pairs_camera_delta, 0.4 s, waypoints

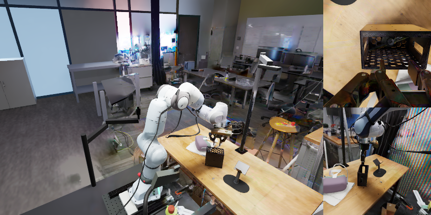R 430 285 1408, 1 91 42, -96 -10 25, 41. Camera 1020, 0 -92 -40

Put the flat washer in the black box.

position x=-6 y=-46 z=-25 rotation rx=-0.5 ry=-0.5 rz=+0.7 grip=+48
